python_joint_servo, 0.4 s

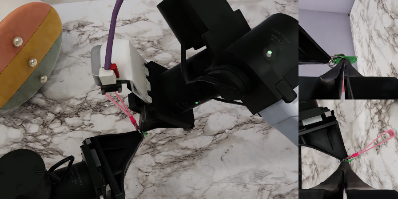R joints 33 111 121 -72 -40 -45, 309 1 264, -6 74 -67, 100 0 -8, 2. L joints -36 74 41 19 38 86, 291 15 226, 28 -94 -21, -27 13 -95, 4. Camera 142 0 754, 38 -2 -92, -10 -99 -2
right.servo_j([0.581, 1.937, 2.117, -1.254, -0.706, -0.777])
right.gripper.move(0.002)
left.servo_j([-0.622, 1.298, 0.712, 0.323, 0.659, 1.509])
left.gripper.move(0.004)

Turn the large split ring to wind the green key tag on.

right.servo_j([0.583, 1.935, 2.108, -1.244, -0.713, -0.773])
right.gripper.move(0.000)
left.servo_j([-0.628, 1.300, 0.679, 0.349, 0.630, 1.531])
left.gripper.move(0.000)
